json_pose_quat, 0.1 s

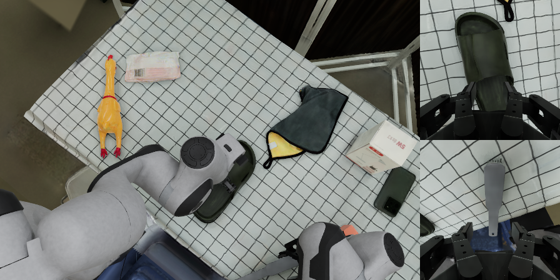R 294 -221 123, -46 26 -85, -49 -87 -1, 56. L 366 70 116, 8 -15 -99, -16 -98 13, 40. Camera 243 7 1237, 16 13 -98, 64 -77 0
{"right": {"position": [0.294, -0.221, 0.123], "rotation": [0.073, -0.931, 0.242, 0.264], "gripper": 0.056}, "left": {"position": [0.366, 0.070, 0.116], "rotation": [0.071, 0.994, -0.075, 0.047], "gripper": 0.040}}

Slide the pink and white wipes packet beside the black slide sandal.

{"right": {"position": [0.323, -0.243, 0.162], "rotation": [0.070, -0.930, 0.242, 0.267], "gripper": 0.085}, "left": {"position": [0.391, 0.129, 0.120], "rotation": [0.063, 0.975, -0.209, 0.045], "gripper": 0.044}}
